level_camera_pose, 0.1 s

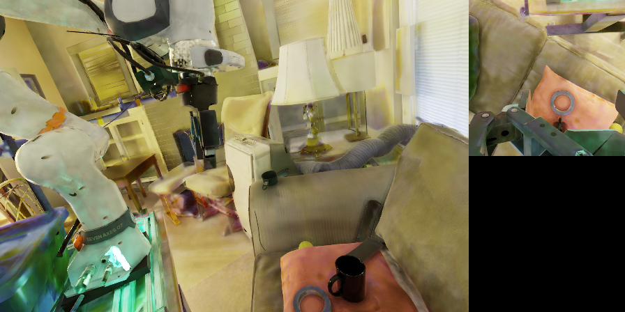R -96 153 423, -16 98 -14, -33 7 94, 88. Camera 801, -8 33 94, 97 24 0
R476538356484598486467507594088

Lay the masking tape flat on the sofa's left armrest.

R477541356484598487467507594050
